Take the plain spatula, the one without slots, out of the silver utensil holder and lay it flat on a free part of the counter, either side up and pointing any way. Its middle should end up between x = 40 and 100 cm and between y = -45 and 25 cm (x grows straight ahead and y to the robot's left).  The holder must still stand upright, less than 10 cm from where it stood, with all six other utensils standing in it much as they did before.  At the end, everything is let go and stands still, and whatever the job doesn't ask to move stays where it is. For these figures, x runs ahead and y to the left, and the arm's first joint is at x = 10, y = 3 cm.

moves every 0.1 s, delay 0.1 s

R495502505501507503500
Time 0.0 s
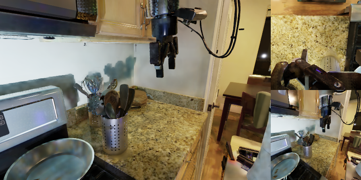C517 R526523372513599508444514419088e631450329

R490503510501515505500
R483506518502526509500
R478508525502534512500
R473511529502540514500
R471512530502544515500
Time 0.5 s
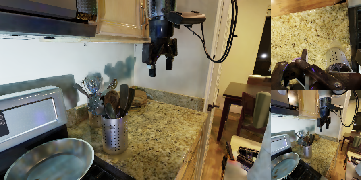C517 R520524378504600509422509439088e629449329

R470512530502546515500
R470511530502547515500
R470511530502547516500
R470511530502547516500
R469511531502546516500
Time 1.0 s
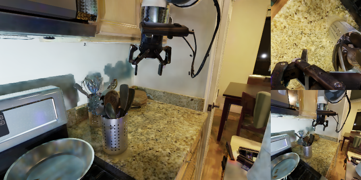C517 R510528388492599513401494486088e623449328

R469511531502546516500
R468512533502547516500
R467513535502547516500
R468513537502544514500
R468512537503540513500
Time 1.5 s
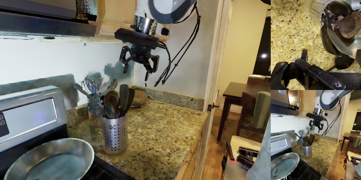C517 R498533400481595525416472546088e614448329

R471508532502533511500
R474505527501527509500
R481501519501517506500
R487498513501510504500
R491496508501505502500
